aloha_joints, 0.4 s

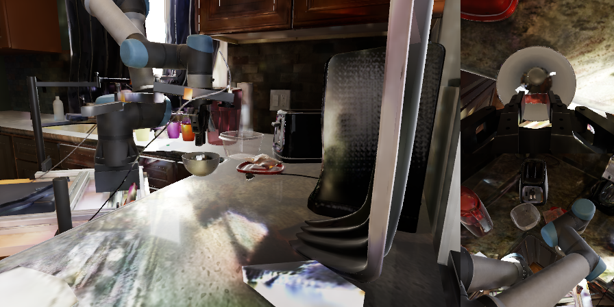R joints -240 -108 142 -123 -90 -33, 261 -187 118, -1 1 -100, -46 -89 0, 25. Camera 85 -1141 294, 27 94 -22, 96 -27 1
[-4.193, -1.887, 2.474, -2.151, -1.571, -0.574, 0.30]

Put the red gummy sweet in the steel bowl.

[-4.188, -1.809, 2.523, -2.283, -1.571, -0.570, 0.00]
